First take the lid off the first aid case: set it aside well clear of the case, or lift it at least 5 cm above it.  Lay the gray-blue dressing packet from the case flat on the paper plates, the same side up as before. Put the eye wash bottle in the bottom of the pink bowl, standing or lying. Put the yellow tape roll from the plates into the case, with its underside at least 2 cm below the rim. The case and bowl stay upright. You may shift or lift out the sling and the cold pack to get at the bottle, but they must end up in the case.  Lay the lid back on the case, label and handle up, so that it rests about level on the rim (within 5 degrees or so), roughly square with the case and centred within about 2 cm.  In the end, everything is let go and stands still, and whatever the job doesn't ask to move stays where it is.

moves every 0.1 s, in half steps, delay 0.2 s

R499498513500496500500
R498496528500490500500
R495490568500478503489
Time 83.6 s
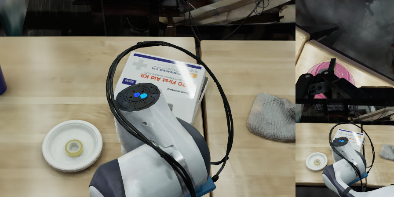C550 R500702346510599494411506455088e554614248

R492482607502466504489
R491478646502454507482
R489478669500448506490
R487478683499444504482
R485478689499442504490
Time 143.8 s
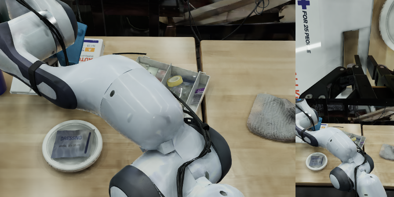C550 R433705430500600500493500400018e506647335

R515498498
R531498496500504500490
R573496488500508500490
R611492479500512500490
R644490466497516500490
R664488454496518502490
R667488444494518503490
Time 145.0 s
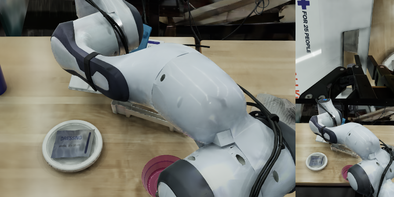C550 R474703427503600500478501403018e526623320

R599510457499512507490
R562528467500508508490
R520542478500504508490
R494550486499500507490
R483544492499500507490
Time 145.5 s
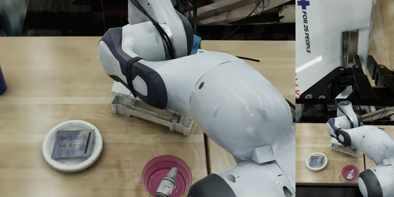C550 R500704420503600500469501405018e534615309

R480534498499500507490
R478526504499500507490
R478524507500500506490
R476516508500500506490
R478512507499500507490
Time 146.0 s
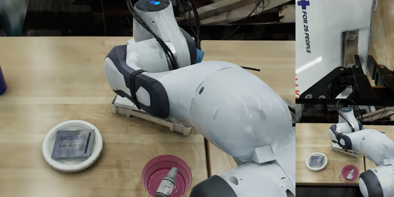C550 R501712418503600500469501405018e535615308

R479510505497500506490
R479508505497500506490
R479508505497500506490
R479508505497500506490
R479508505
R483506506
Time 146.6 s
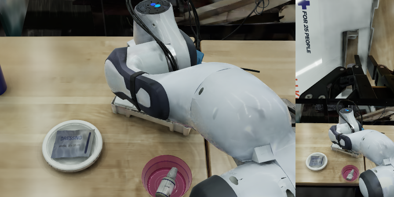C550 R500713419502600501469501405018e535615308

R487502505
R492498506
R495498506
R496496504
R497496503
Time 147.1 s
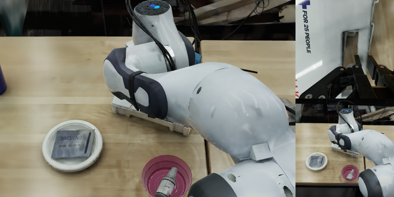C550 R499714419500600500469500405018e535615309

R499494501
R501496499
R504496498
R506498497
R506498497
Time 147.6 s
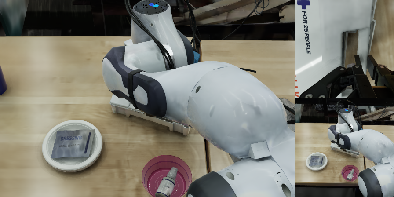C550 R498714420500600500469500405018e534615309

R506498497
R506498497
R503498497
R503498497
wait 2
R501486499
R501472499
R504472501500496500490
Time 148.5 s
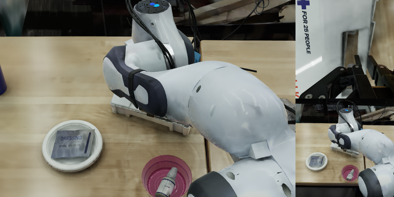C550 R498714419500600500469500405018e534615310

R506476503500494500490
R507494501
R504508498
R503518497
R500524497
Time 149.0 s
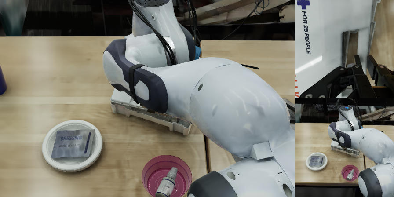C550 R499711420500600500471500404018e535615310

R500522497
R501518499
R500512500
R500508500
R500508500
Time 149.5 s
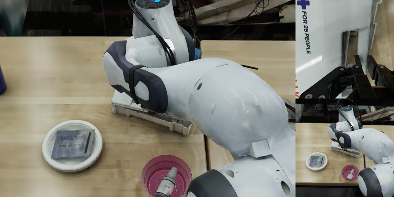C550 R499713420500600498471498404018e534616310

R500508500
R500506500
R499504501
R500502500
hold
hold
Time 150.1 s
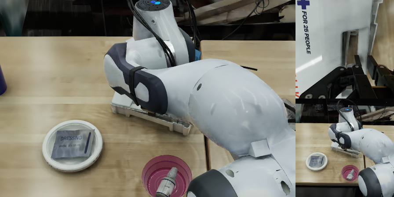C550 R499714420500600499471499404018e534616310

R501496499
R501496499
R501496499
hold
hold
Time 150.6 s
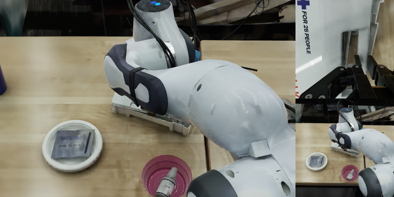C550 R499714420500600499471499404018e534616310

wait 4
R500500500496500502490
R500502500493500502490
R500502500492500503490
R501502501492500503490
R501502501493500502490
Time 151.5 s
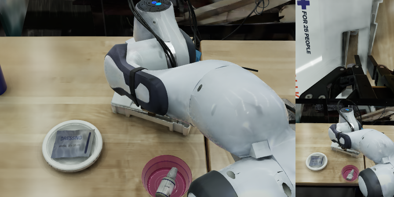C550 R499714420499600499472499404018e535616310

R500502503493500502514
R499502501493500499512
R497500506494500500512
R497502506
R499492504
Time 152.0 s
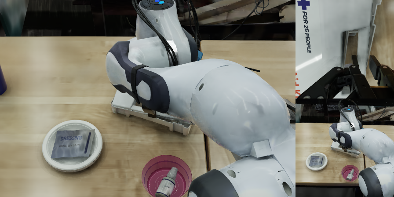C550 R499714419498600497472497404028e535616310

R500480503
R500442500
R501410499
R500386497
R503372494
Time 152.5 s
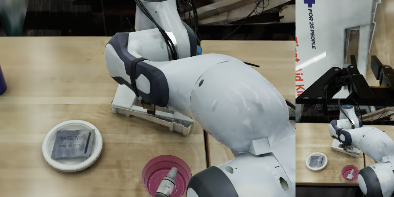C550 R499710420498600495472495404030e535616311

R502394491
R504420493
R504458493
R503484494
R503498494
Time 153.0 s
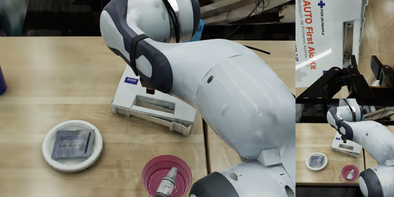C550 R498690421498600496472495404030e535615309

R503500494
R504500496
R504500496
R504500496
R503500494
R501500496
R501500496
R501500496
R501500496
R501500496
R501500496
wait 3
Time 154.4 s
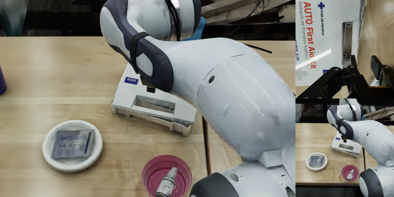C550 R499689420498600495472495404030e535615308

hold
hold
hold
hold
hold
